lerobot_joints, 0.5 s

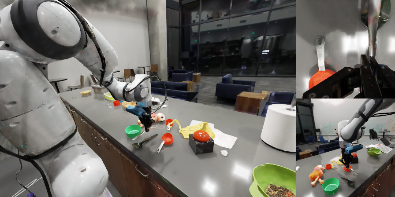R joints 4 -11 15 -146 4 135 18, 410 139 112, -2 -2 -100, 3 100 -2, 7. Camera -14 -341 543, 65 69 -33, 71 -70 -8
{"j1.pos": 3.7, "j2.pos": -11.1, "j3.pos": 15.4, "j4.pos": -146.3, "j5.pos": 3.7, "j6.pos": 135.1, "j7.pos": 18.0, "grip.pos": 8}

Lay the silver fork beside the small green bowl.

{"j1.pos": 7.1, "j2.pos": -4.7, "j3.pos": 20.6, "j4.pos": -141.0, "j5.pos": 3.5, "j6.pos": 137.6, "j7.pos": 25.4, "grip.pos": 0}
